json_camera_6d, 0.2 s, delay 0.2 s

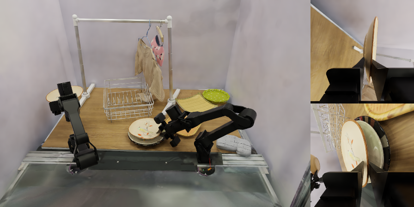R 17 162 1208, -64 34 69, 55 83 10, 6. L -462 -11 1175, -40 -9 91, -18 -97 -17, 6. Camera 822, 0 -85 -52
{"right": {"position": [0.017, 0.162, 1.208], "rotation": [0.534, -0.447, 0.718, 0.553, 0.827, 0.103], "gripper": 0.006}, "left": {"position": [-0.462, -0.011, 1.175], "rotation": [-0.900, 0.231, -0.370, -0.179, -0.969, -0.170], "gripper": 0.006}}

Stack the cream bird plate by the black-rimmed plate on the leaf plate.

{"right": {"position": [0.018, 0.162, 1.208], "rotation": [0.534, -0.442, 0.721, 0.627, 0.779, 0.013], "gripper": 0.021}, "left": {"position": [-0.461, -0.011, 1.175], "rotation": [-0.900, 0.232, -0.370, -0.179, -0.969, -0.171], "gripper": 0.000}}
